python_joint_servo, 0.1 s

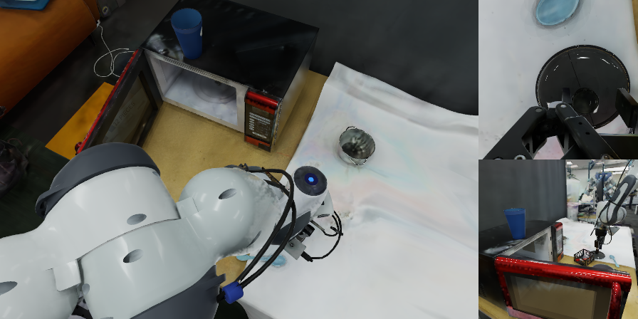R joints -28 52 8 -106 -13 158 -12, 572 -201 59, 0 1 -100, 0 100 1, 51. Camera 288 -253 966, 36 30 -89, 64 -77 0
arm.servo_j([-0.489, 0.908, 0.137, -1.858, -0.227, 2.753, -0.214])
arm.gripper.move(0.051)

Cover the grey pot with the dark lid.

arm.servo_j([-0.478, 0.979, 0.127, -1.799, -0.232, 2.793, -0.213])
arm.gripper.move(0.050)
